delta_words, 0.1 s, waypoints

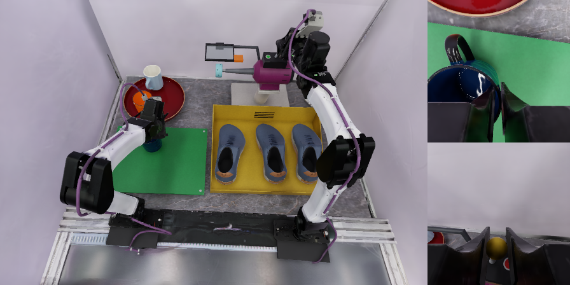R 251 520 717, -20 3 98, 96 20 19, 22. L -213 805 511, -8 79 61, 99 1 12, 7. Camera 903, 1 86 50, 100 -2 0

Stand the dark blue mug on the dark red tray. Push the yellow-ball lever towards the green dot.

R left 13 up 1 near 1 tipright 12 close 22 L right 6 up 54 away 18 tipaway 1 ccw 1 close 7
